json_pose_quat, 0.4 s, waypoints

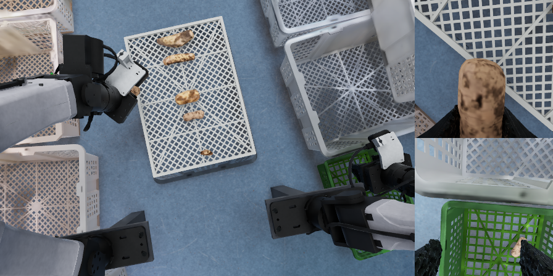R 64 -418 194, 26 6 -96, 18 -98 -1, 63. L 325 152 238, 18 -13 -98, -73 -68 -4, 31. Camera 143 -17 862, 9 -2 -100, -17 -98 1
{"right": {"position": [0.064, -0.418, 0.194], "rotation": [0.017, -0.986, -0.091, -0.135], "gripper": 0.063}, "left": {"position": [0.325, 0.152, 0.238], "rotation": [0.023, 0.911, -0.397, 0.108], "gripper": 0.031}}

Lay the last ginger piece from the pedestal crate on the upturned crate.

{"right": {"position": [-0.005, -0.479, 0.133], "rotation": [-0.049, -0.977, 0.076, -0.191], "gripper": 0.064}, "left": {"position": [0.364, 0.046, 0.232], "rotation": [0.065, 0.783, -0.614, 0.076], "gripper": 0.000}}
